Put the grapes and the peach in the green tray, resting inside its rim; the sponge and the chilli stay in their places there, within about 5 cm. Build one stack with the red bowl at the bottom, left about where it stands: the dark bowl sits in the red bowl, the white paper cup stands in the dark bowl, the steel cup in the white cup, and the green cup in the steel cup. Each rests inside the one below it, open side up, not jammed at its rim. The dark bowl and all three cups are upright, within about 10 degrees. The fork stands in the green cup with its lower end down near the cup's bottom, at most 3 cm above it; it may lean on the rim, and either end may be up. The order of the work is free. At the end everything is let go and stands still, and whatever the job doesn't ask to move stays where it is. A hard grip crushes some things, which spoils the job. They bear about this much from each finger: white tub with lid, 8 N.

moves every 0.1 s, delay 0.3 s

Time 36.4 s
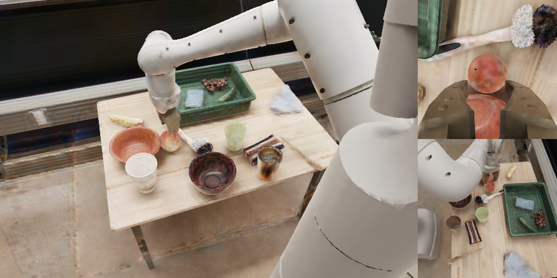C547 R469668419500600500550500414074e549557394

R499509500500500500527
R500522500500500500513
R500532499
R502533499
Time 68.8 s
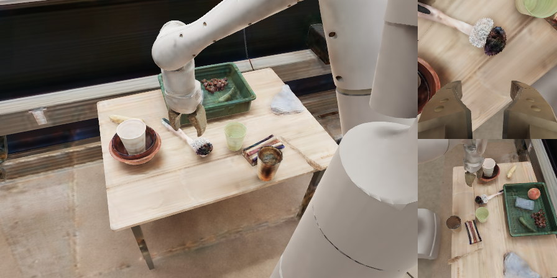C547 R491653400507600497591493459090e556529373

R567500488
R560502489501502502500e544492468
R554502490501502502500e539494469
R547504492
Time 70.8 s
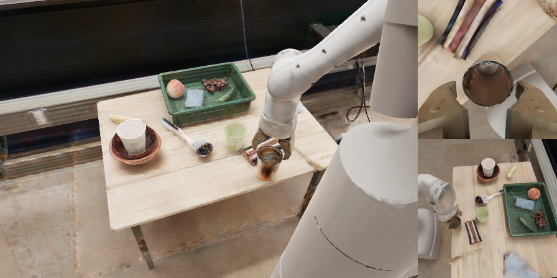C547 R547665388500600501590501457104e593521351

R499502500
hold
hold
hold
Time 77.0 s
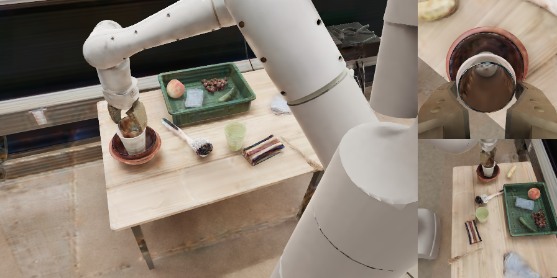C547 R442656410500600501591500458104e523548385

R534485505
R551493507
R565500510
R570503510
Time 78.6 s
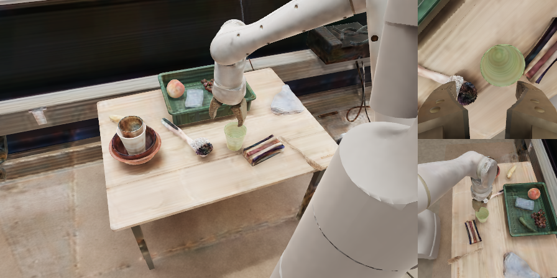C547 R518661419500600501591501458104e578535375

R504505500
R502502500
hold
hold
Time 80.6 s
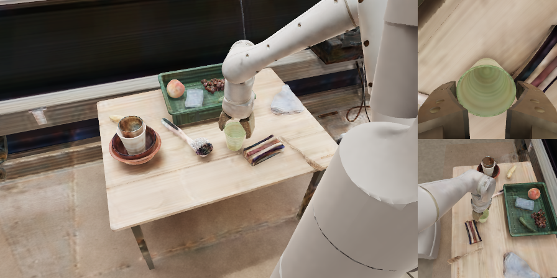C547 R524674420500600500591500458105e579540380

R500500500499500500469
R500500500499500500469
R500500500500501500483
R500500500500500500489
R500500500500499500489
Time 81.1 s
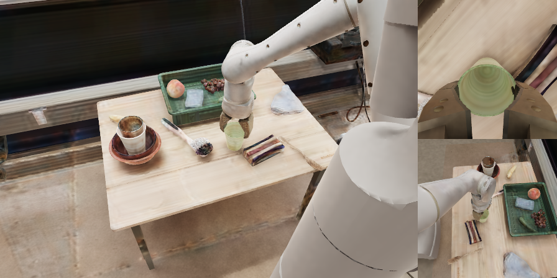C547 R524674420500600500591500458089e579540380

R500500499500500500489
R500494500
R500489500
R495475500
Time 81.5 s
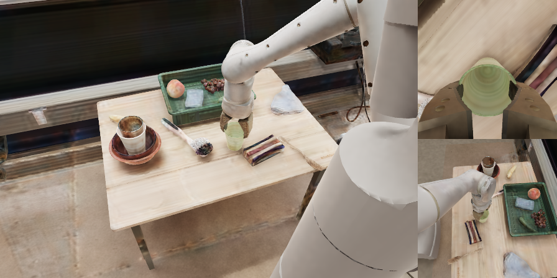C547 R524674420500600500591500458086e579540380

R490464500
R472456499
R457454496
R444457494
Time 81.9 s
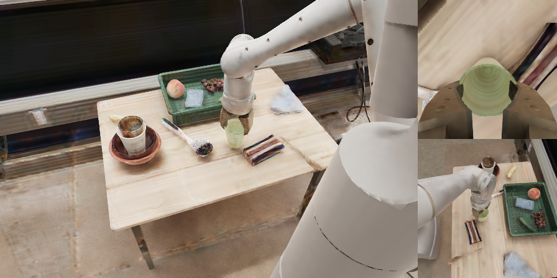C547 R524668419501600499591499458086e579538378

R440462493
R435467492
R434470491
R434473491
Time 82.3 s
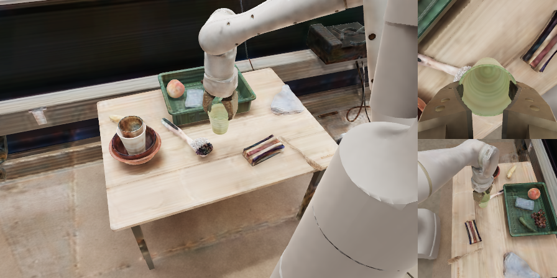C547 R508651418501600500590499457086e573533375

R434475491
R434477490
R435479490
R441484491
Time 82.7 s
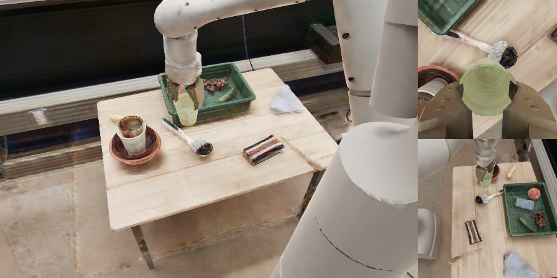C547 R482639415500600500590500457086e559533377

R446488491
R454495492
R459500492
R471508495
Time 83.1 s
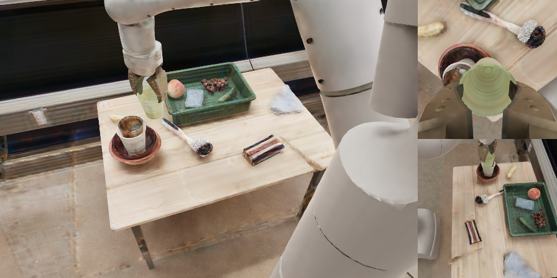C547 R458631412500600500590500457086e542536380

R479513497
R490512499
R495509499
R498504500
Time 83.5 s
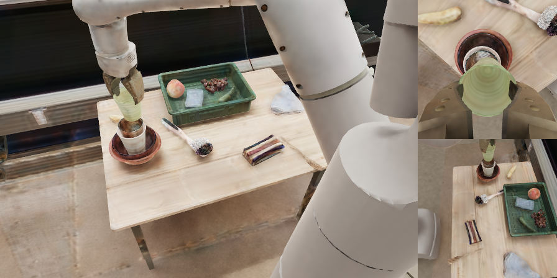C547 R444631410500600500591500458086e530540381

hold
hold
hold
R499504500
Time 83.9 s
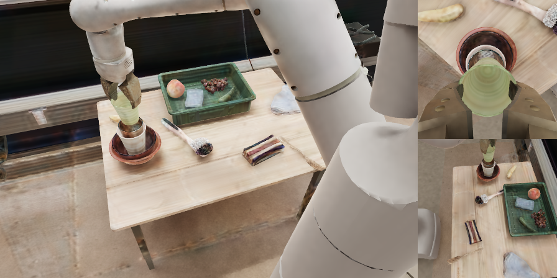C547 R442634410500600500591500458086e528542381

R498508500
R499517500
R499523499
R500525499
R501524500
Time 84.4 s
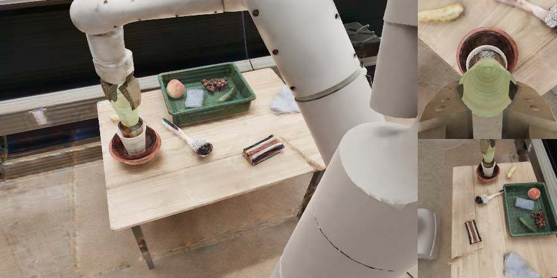C547 R442637410500600500591500458086e527542382

R502520500
R502516500
R502510501
R502506501
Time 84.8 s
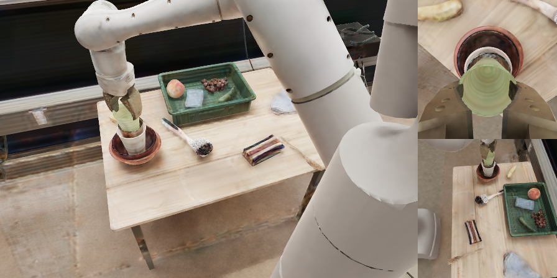C547 R441646410500600500591500458086e525545383

R501503500
hold
hold
hold
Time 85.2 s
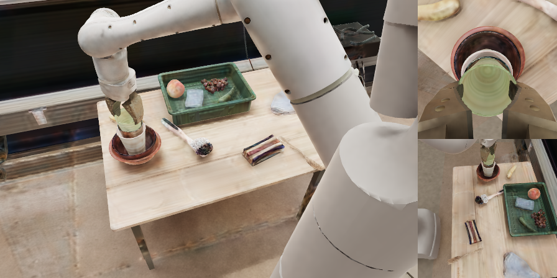C547 R441649410500600500591500458086e525547384

hold
R501500501500500500518
R500500501500500500518
R500493500500500500511
R500487500
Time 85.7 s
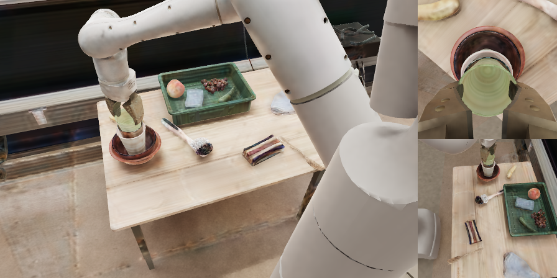C547 R441650410500600500591500458088e525547384

R505477500
R511471501
R532478502499496501500
R551490502499493501500
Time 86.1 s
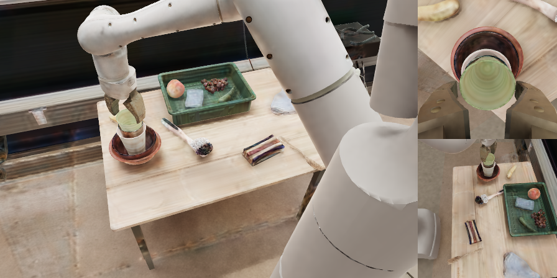C547 R442647410500600500591500458102e527545384

R566501504498490501500
R570507504497487501500
R573513505497486500500
R573516504497485500500
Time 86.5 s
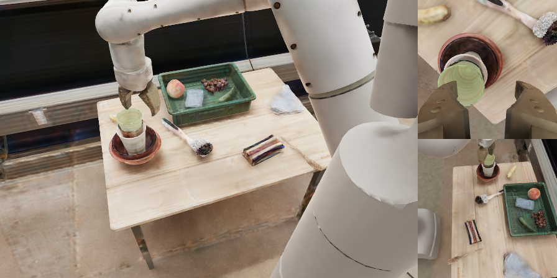C547 R456641409499600499594500466102e539540382

R572518503497486501500
R572519503497486501500
R572519503497485500500
R572519502497486499500
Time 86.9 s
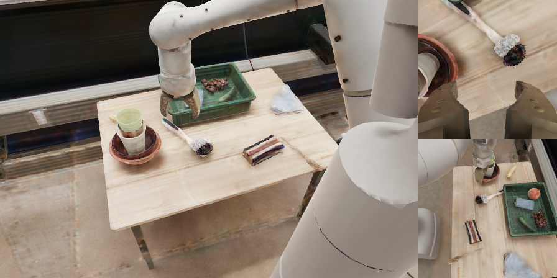C547 R485648410499600494600500490102e561536380

R572519502497486499500
R571519503497485499500e543506490
R571520503497486499500e541508490
R573521501496486499500
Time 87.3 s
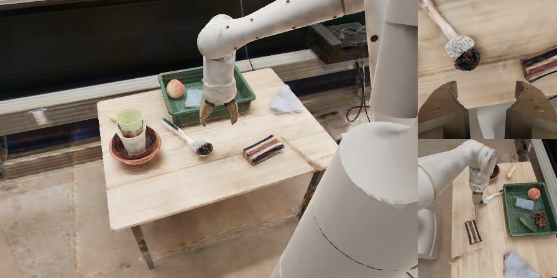C547 R513656411501599490599500515102e579536376

R572521501496486498500
R571522501497486498500
R564521500498488498500
R559520500498490498500
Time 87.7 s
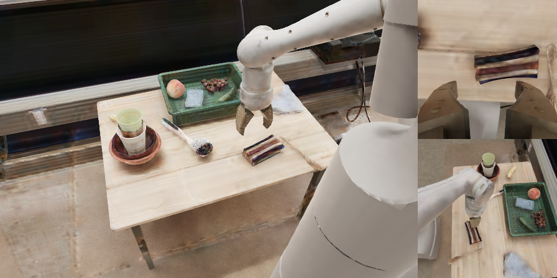C547 R541664412506599486592500539102e594538372

R549519500498493499500
R542518500498496499500
R532516500
R524515500
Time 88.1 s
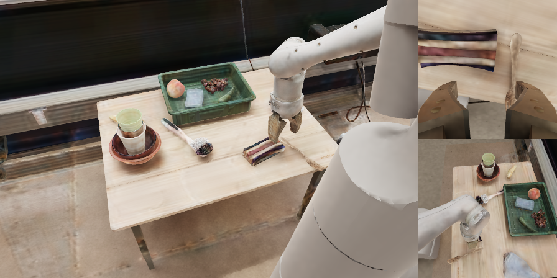C547 R566672412511598485583500556102e603541369

R514511500
R508508500
R504504500
R502502500
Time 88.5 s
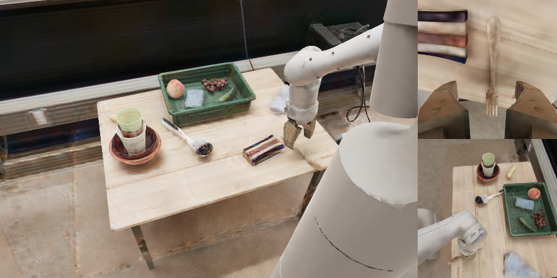C547 R577679412512598484581500558102e608544369

hold
hold
hold
hold
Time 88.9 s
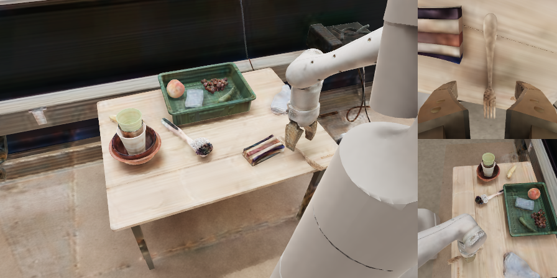C547 R579680412512598484581500558102e608545369

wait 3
R501505500500499500460
R501510500500499500460
R501517499500500500460
R500522499500500500479
R499519498499500500491
R499512498
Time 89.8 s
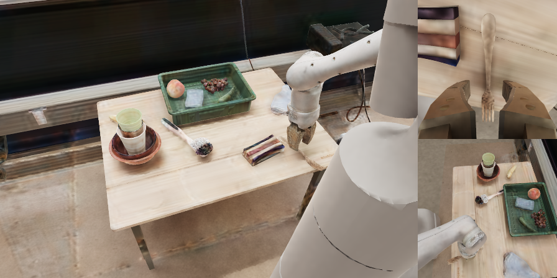C547 R579683412512598484581500559062e608546370

R499505500
R499502501
hold
hold
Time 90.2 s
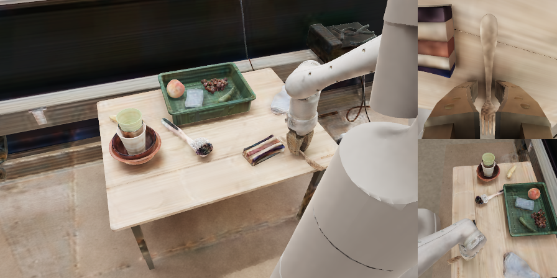C547 R579689412512598483581500558047e608549374

hold
hold
hold
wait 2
R500499500500500500460
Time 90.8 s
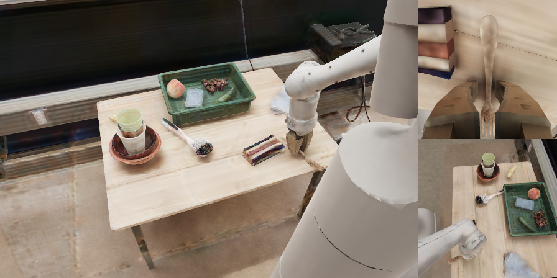C547 R579690412512598483581500558047e608550374

R500500500500500500460
R500500500500500500470
R500500500500500500490
R500500500500500500494
R500500500500500500494
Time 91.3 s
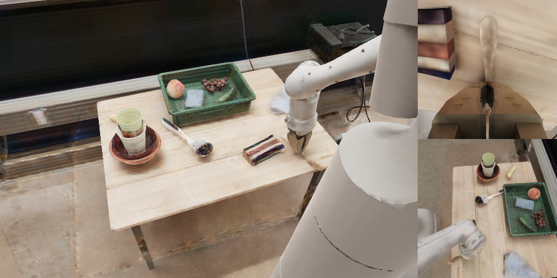C547 R579690412512598483581500558009e608550374

R500500500500500500494
R500495500
R500490500
R500480500
R500474499
R501479500
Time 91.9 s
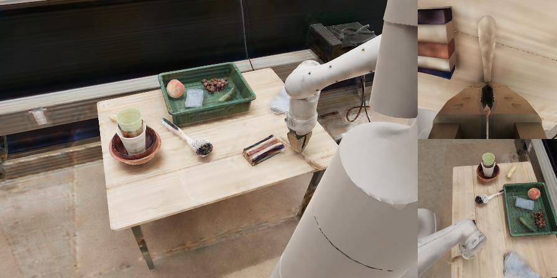C547 R579689412512598484581500558008e608549373

R501486500
R501493500
R501497500
hold
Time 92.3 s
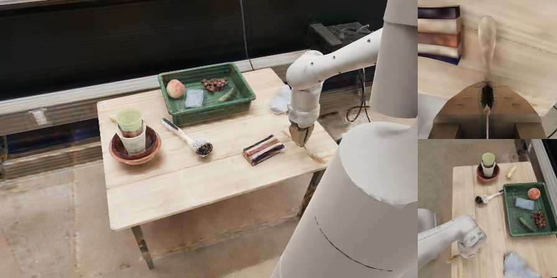C547 R579681412512598484581500559008e608545370

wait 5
R498494500
R496489500
R483480501502499501494
R471473501503498502494
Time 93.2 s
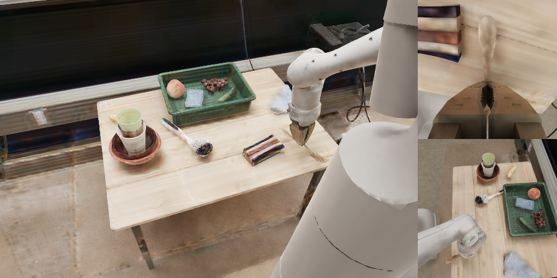C547 R579679412512598483581500558008e608544368

R454469501506495505494
R444467502509493507494
R437467501512491509494
R435469501513490510494
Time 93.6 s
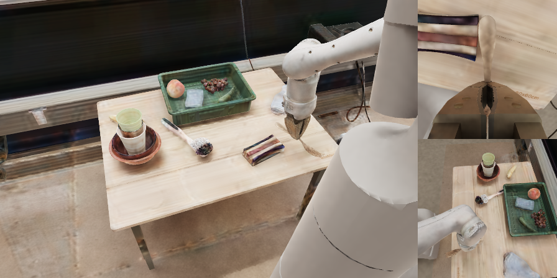C547 R571671412509599487580501560008e607539365

R435470501513490511494
R434471501512490512494
R435471500512490512494
R434472499511490513494
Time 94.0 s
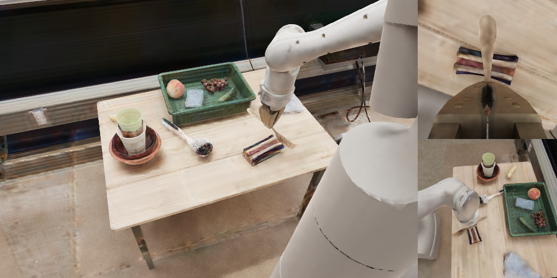C547 R545658413496600503573500569008e603532358

R434472499511490513494
R434472499511490513494
R433472498510489513494
R434473498509490514494e490504510
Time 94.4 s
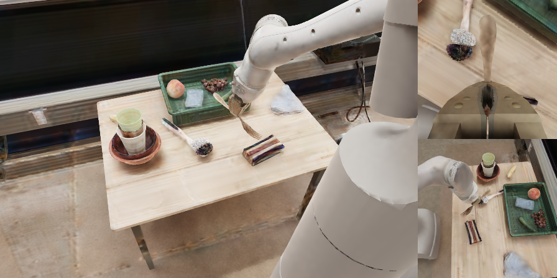C547 R518646413476595518563501578008e600529355

R433472499508490515494e490507513
R434473498507490515494
R433474498507490515494
R433474497507490515494
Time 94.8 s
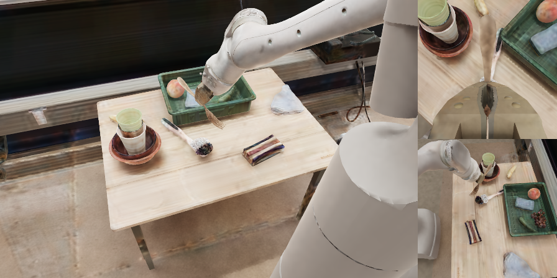C547 R492634414455585527551500586008e595528357

R436477496506491514494
R439480496505491513494
R444485496503492511494
R448489496502494509494
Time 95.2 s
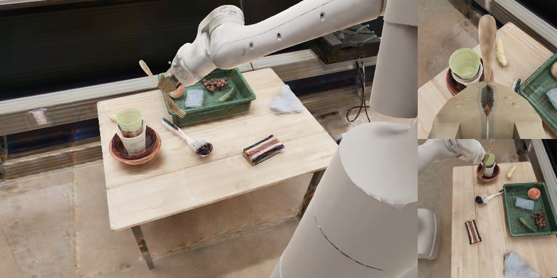C547 R465622414434570529540500592008e589532364

R453496496501496506494
R457502495500496504494
R470517496500498502494
R481529497e486528525
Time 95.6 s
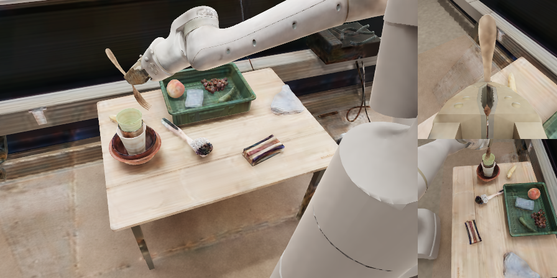C547 R444616414423558526531499595008e581538374

R491537497e493531524
R497539499
R501537500
R501533498
